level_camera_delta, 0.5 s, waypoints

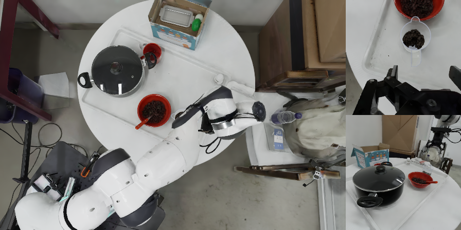R 134 1182 168, -43 90 7, 16 0 99, 88. Camera 1358, 0 99 15, 100 0 0

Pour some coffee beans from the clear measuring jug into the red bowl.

done
